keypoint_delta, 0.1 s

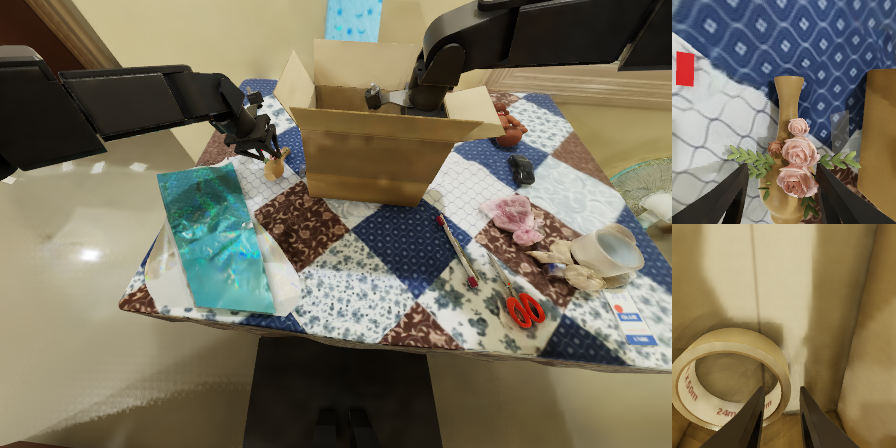R 159 309 383, 1 100 7, 12 -8 99, 25. L -167 385 420, 33 94 12, 94 -31 -16, 48. Base. Camera 435, 0 87 50, 100 -1 0

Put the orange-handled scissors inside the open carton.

R500500500499500496501500504 L501500501505498502497501503 B500500500
